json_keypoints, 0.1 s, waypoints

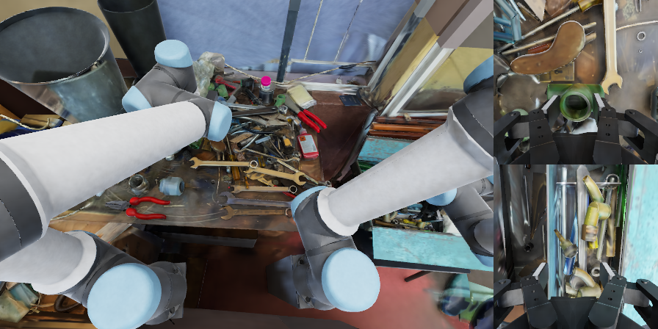R 202 -640 -22, 0 0 -100, -99 13 0, 60. L 467 130 122, 0 0 -100, -97 25 0, 38. Camera 18 1 706, 47 -5 -88, -7 -100 3
{"right": {"points": [202.9, -640.2, 97.7, 242.0, -645.4, -22.4, 162.9, -634.7, -22.1]}, "left": {"points": [467.0, 129.0, 242.1, 439.6, 136.7, 122.0, 495.3, 122.3, 122.2]}}

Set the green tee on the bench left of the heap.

{"right": {"points": [201.8, -640.4, 98.5, 241.1, -645.4, -21.6, 162.1, -634.6, -21.4]}, "left": {"points": [449.8, 164.2, 240.0, 441.3, 169.1, 120.0, 459.3, 160.3, 120.0]}}
